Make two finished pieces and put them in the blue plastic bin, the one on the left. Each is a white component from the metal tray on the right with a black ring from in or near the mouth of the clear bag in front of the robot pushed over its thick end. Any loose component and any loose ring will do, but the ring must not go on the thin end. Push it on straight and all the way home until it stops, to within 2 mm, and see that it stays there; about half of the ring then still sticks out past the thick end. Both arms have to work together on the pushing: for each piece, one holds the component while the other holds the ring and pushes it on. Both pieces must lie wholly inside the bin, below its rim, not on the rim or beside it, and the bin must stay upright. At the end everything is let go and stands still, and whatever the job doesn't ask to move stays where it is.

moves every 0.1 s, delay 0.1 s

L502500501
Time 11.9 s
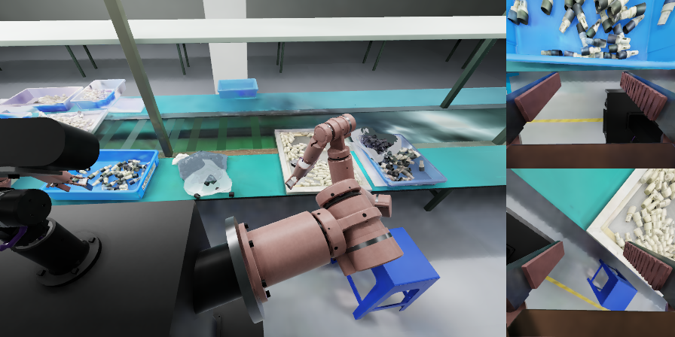C544 R549658395496595531573481565081e583630349 L329658383500595530600499506081e309633334

R500502500 L505503499
R502502503499501500500 L517503501499504500500e494494503
R503502506e516489500 L527503504500506499500e494491507
R505502510499503500500e519486500 L539504508500509500500
R510503512498504500500 L553505511500511500500
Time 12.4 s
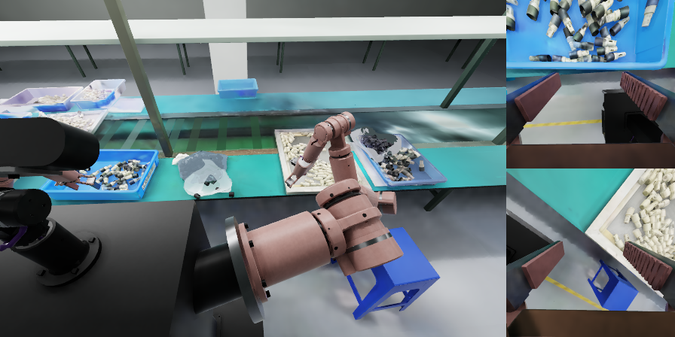C544 R550659397496595531575482564081e586628349 L339658386503595531600497500081e309631336

R510504517498505501500 L560504512501512499500
R513505522497507501500 L563504513501513499500e524492520
R515506526497508501500 L564505514501513499500e525491519
R516506529497509501500e503487509 L562505514502512500500
R517506530496510501500e500485511 L563505513502512500500
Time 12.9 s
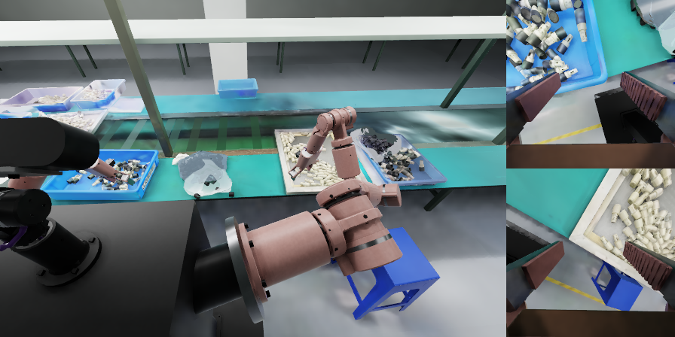C544 R556661409498596527583487555081e588624352 L372660395512594533597496478081e323627347

R518506531496510501500 L563504513502513499500
R517506531497509501500 L563504513503512499500
R517506530497509500500 L563505513503512500500
R514505526497508500500 L562505512502512500500
R512504523497507501500 L563504513503512499500
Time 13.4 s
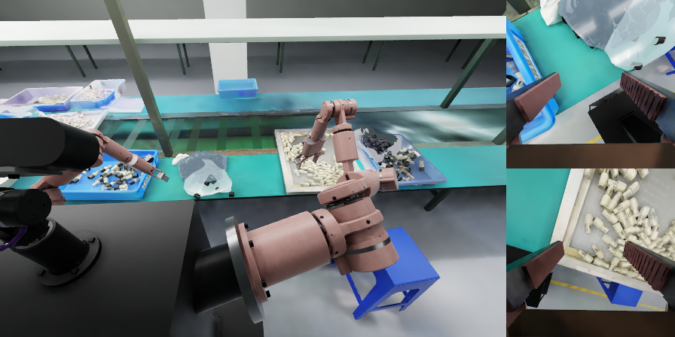C544 R566663426501598521592491539081e585616359 L407661404522591535589496455081e341622353

R510504519498506500500 L560504512503511500500
R508503515498505500500 L556504511503510500500
R506503510498503500500 L544503508503508500500
R504502507499502500500 L532504505502506500500
R502502504 L518503502500504500500
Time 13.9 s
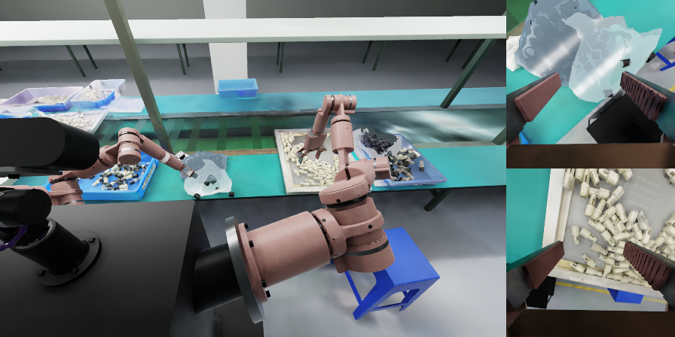C544 R571665435501599517595493530081e580611364 L436662412530588537579499439081e357615356

L506504499
L503503498
L501503498
L500503497
L499503497
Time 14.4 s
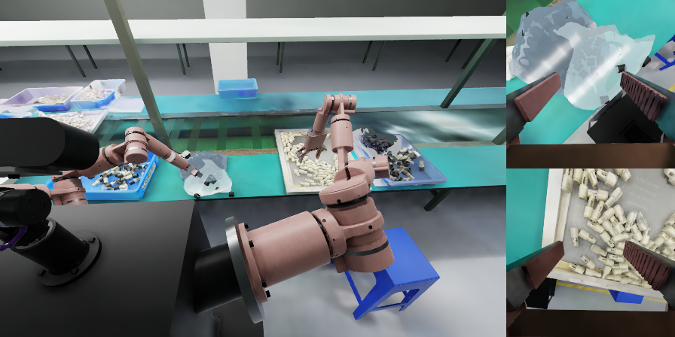C544 R571665436501599517595494530081e580610365 L439662413530588537578499437081e360613356

L499503497
L499504497
L500502498
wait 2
R500500500500500500460 L500501499500501501460
R500500500500500500460 L500501499501503501460
R498501499499500500460 L499502497501509504461
R497503498499500500471 L498503494500515507480
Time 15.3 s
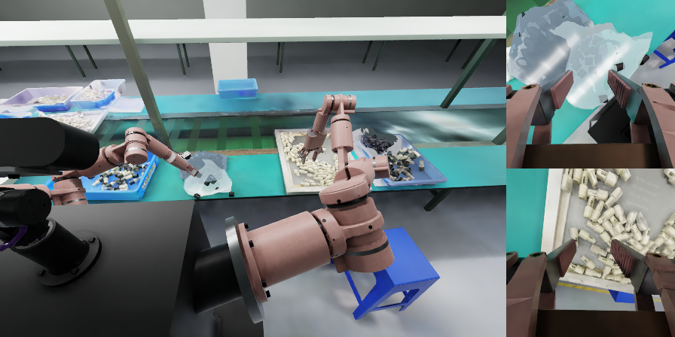C544 R571665436502599517595493530044e580610365 L440663412531588536575501434044e360613356

R494506496498499501486 L497503490501523509495
R492509495497499501495 L496505488502530511500
R491511494497499501500 L496506486501535511500
R490514494497498501500 L495505486501537510500
R490515494497498501500 L495505486501537509500e503493502
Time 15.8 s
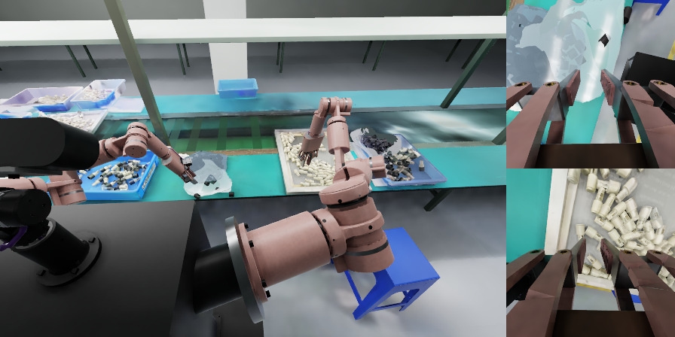C544 R567670433500599512595496532023e578611365 L438666404529593521527513404031e359606359

R489515493497498502500 L496506486501538508500e507495500
R491514494497499502500 L498510486500535505500
R493512495497499501500 L498513488500532504500
R495508497 L499519492500523503500
R497506498 L502524495500516502500
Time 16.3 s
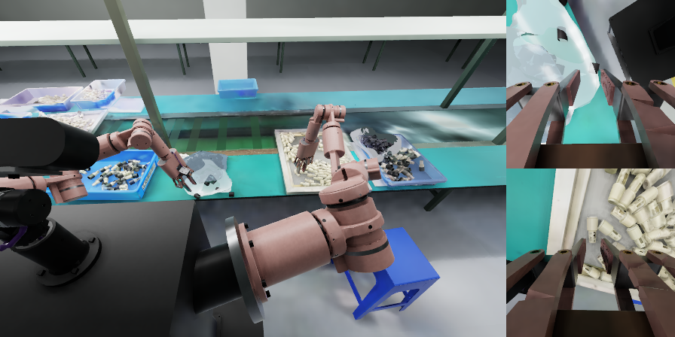C544 R562677430497600507594500535023e575614365 L436672398526597504460515409031e360603360

R499504499 L502517497500509501500e508509494
L501509498e505509495
L501505499
hold
hold
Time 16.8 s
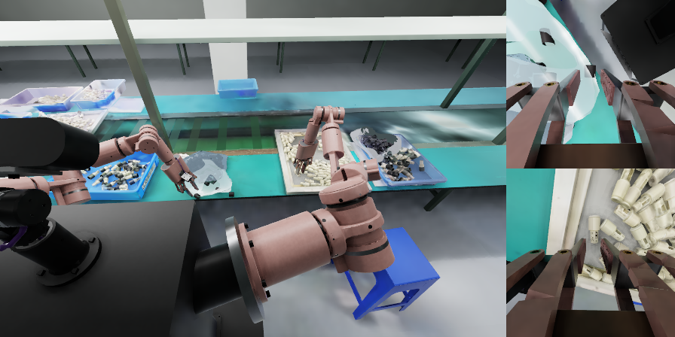C544 R562678430497600506594501535023e575614364 L437678397525597501450514414031e363605358

hold
R500502500499499500500 L500502500500502500500
R499505500 L501505501
R499508501 L502508502
R500511501 L502511502500501500500
R500511500 L502511501
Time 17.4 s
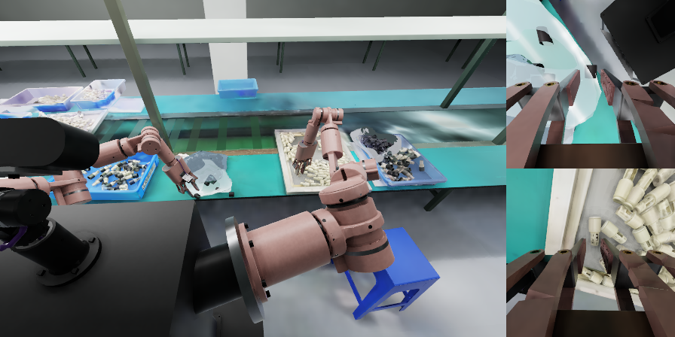C544 R562681430497600506594501535023e574615365 L437681398525597501448514416031e364605358

R500510500 L501510500
R500509500 L501508500
R499507499 L501507500
R500504499 L501505500
R501503500 L500503500
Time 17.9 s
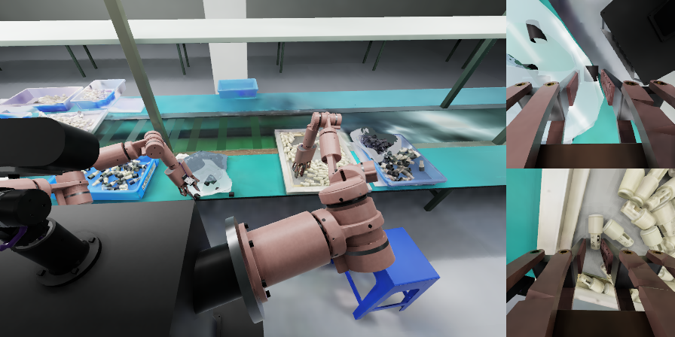C544 R562685430497600506594501535023e573616364 L438685398525597501448514416031e366606357

R500502500500499500477 L500501500500500500469
R499500500500499500477 L500500500500500500469
R500499500500500500489 L500500500500500500479e503503497
R500500500500500500489 L500500500500500500479e503503497
R500500500500500500489 L501500499500500500479
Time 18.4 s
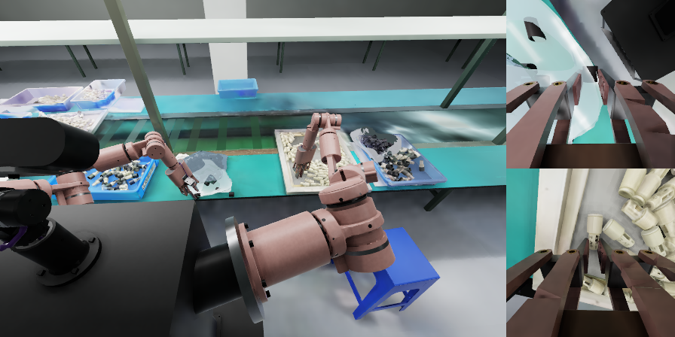C544 R562686430497600506593501536012e573617364 L438686398525597501448514416022e366607357

hold
hold
hold
hold
hold
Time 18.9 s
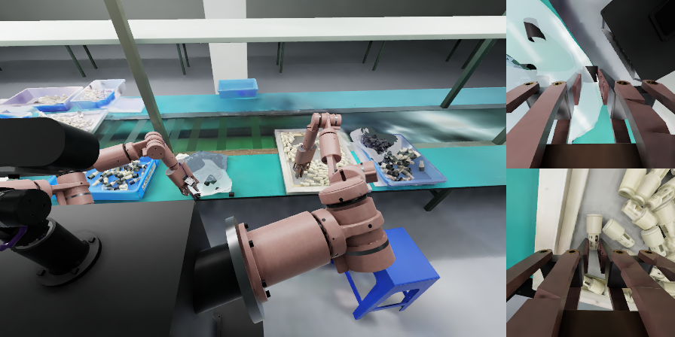C544 R562686430497600506593501536012e573616364 L438686398525597501448514416022e366607357

R500496500 L500496500
R500493500 L499492499
R499480500 L499480500
R498468500501499500490 L499468500
R488469500505495501490 L498468502500498500490
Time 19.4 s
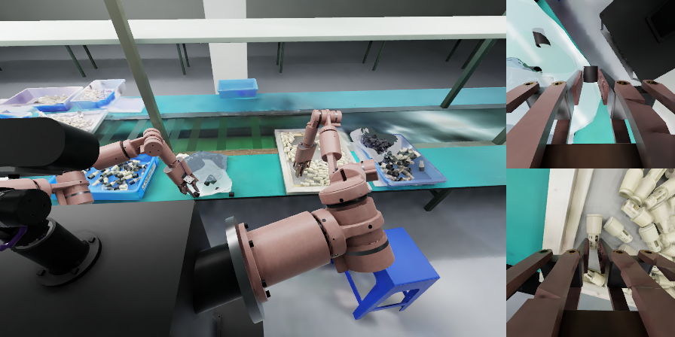C544 R561681429497600505593501537012e574616364 L438680397525597501448514416022e366606357

R479474498507492501490 L498473503501495500490
R464485494511486501490 L498483504502492501490
R450492493516481501490 L498492505501490501490
R442496490518479499490 L497494506501489501490e503507496
R437496489520477498490 L497495506502488501490e503509495
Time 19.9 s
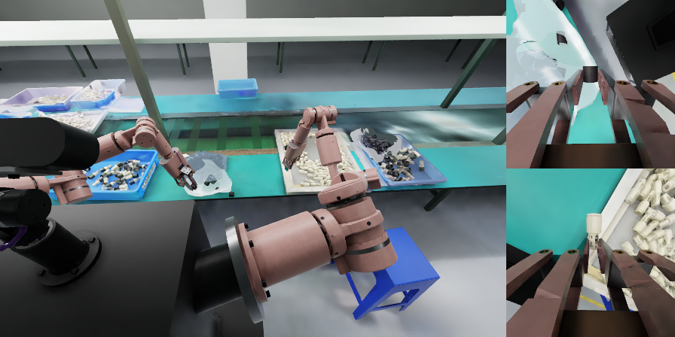C544 R543669428492596526581491558012e576622359 L436669399523597506460515409022e365603359

R434496488520477497490 L499495505502487500490
R434496488521478495490 L497494506502487500490
R434495489522479493490 L497494505502488500490
R434495488522480492490 L497495506503488500490
R433495488522481491490 L497495506503487499490
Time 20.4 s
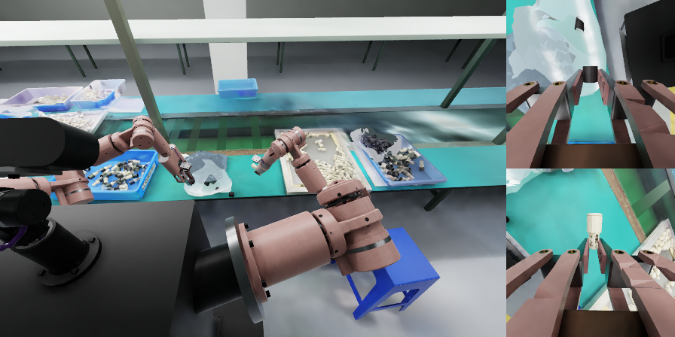C544 R507667422483580558550456575012e569634350 L435666403520597515484518403022e366605357

R434494488522482490490 L497495505502488499490
R433494487523483488490 L497495506502488499490
R432495487523484487490 L498494506503487499490
R434496486522486487490 L498494505503488499490e506506495
R438495488522489487490 L498495505502489499490
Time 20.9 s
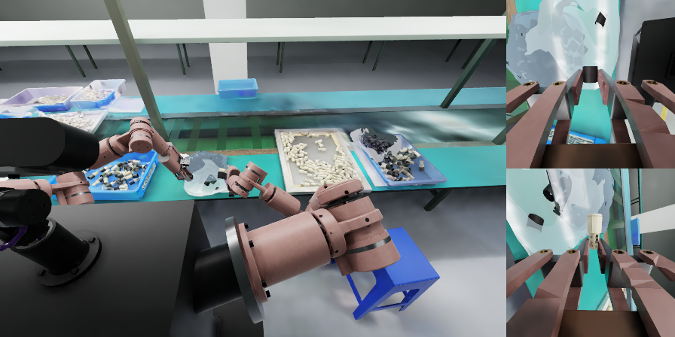C544 R471663417476553582513418556012e552642342 L433663406517595525509523403022e366607356

R451496489517492489490 L498497503501491499490
R463497491512494492490 L498497503502494499490
R479498496507497495490 L500498502501496499490
R491500498503499498490 L500500501
R496500499
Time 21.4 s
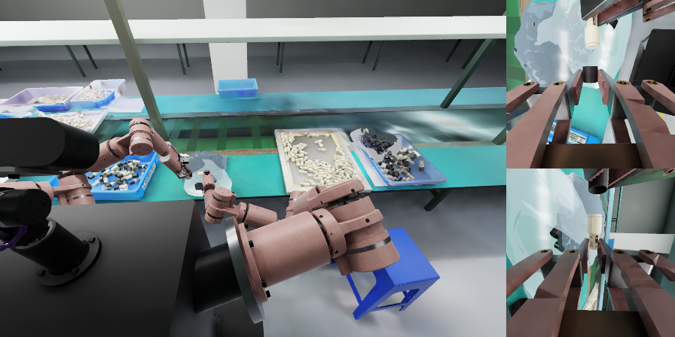C544 R451662413473535590493406534012e538644337 L432661408515595529522525406022e368609355

hold
hold
hold
L505499500
L510498501
L509498502
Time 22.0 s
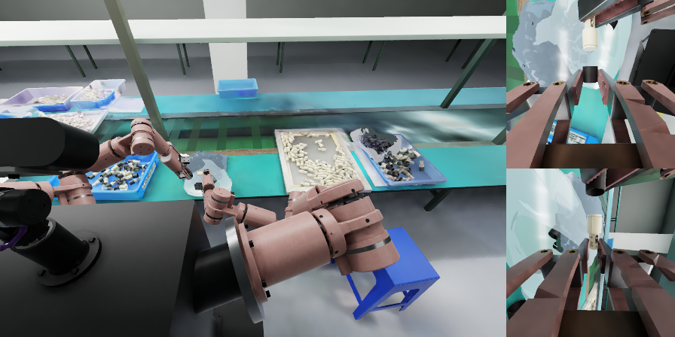C544 R451662413473534590493406534012e537644337 L433662408515595529522525406022e369608355

L506499501
L503500501
hold
hold
hold
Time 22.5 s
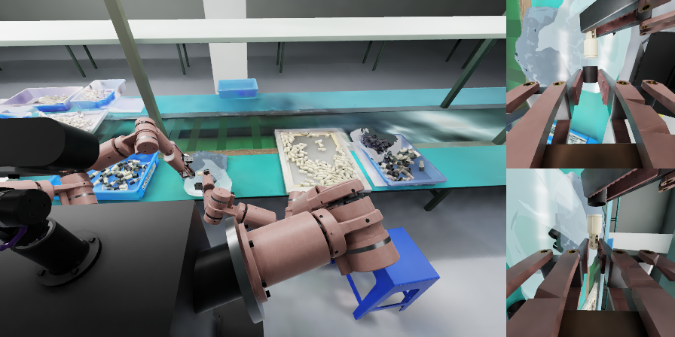C544 R451662413473534590493406534012e537644337 L435661409515595529522525406022e371606355

L504501500
L509502500
L511501502
L510500503
L510499503
L510500502
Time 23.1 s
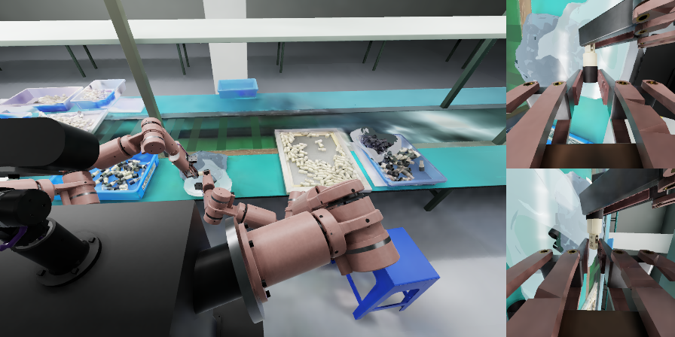C544 R451662413474534590493406534012e537644337 L440662410514595529522525406022e375604354

L509500502
L507499502
L504499500
L502499500
L499500500
